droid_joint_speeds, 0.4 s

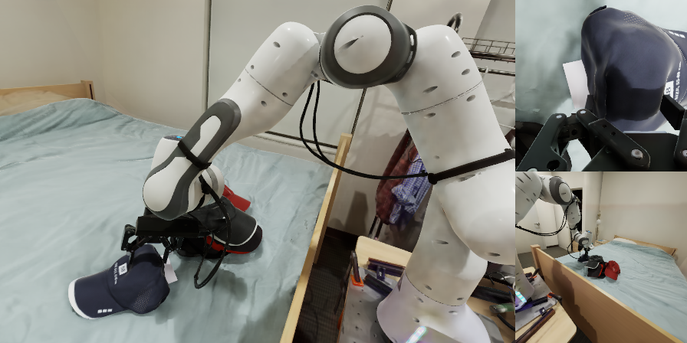R joints 3 38 8 -114 16 160 37, 634 147 55, 14 22 -97, 64 73 26, 79. Camera 200 516 589, 35 -84 -43, -90 -43 10

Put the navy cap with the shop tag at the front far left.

[0.00, 0.00, 0.00, -0.01, 0.01, 0.02, 0.01, 0.56]
